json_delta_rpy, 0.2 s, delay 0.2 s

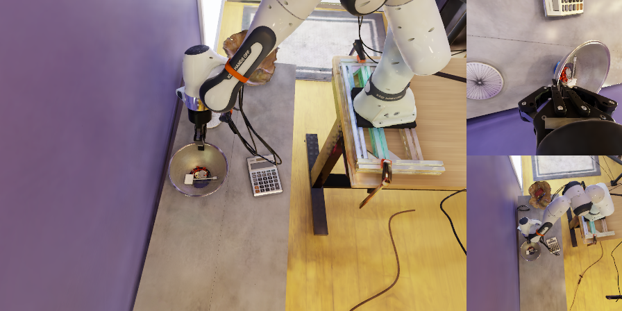R 619 198 91, 1 36 -93, 4 93 36, 8. Camera 502 736 1058, 1 -46 -89, -100 -3 1

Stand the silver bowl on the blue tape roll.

{"arm": {"position": {"x": 0.2, "y": 0.1, "z": 0.5}, "grip": 0.01}}
